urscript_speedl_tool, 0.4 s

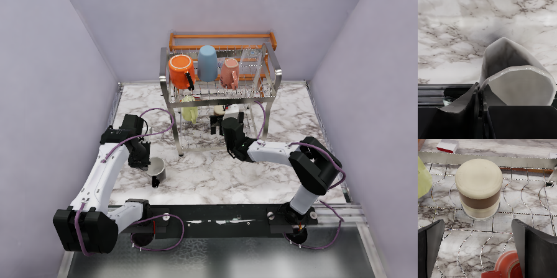R 68 726 509, -14 27 95, 99 -2 15, 87. L -253 727 285, 1 98 19, 100 -1 4, 7. Camera 855, 0 87 49, 100 0 0

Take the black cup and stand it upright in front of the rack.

speedl(in_tool([-0.002, 0.002, 0.001, 0.00, -0.01, -0.01]), a=5) # right
rq_move(0) # right
speedl(in_tool([-0.002, -0.005, 0.026, -0.04, 0.12, 0.09]), a=5) # left
rq_move(255) # left
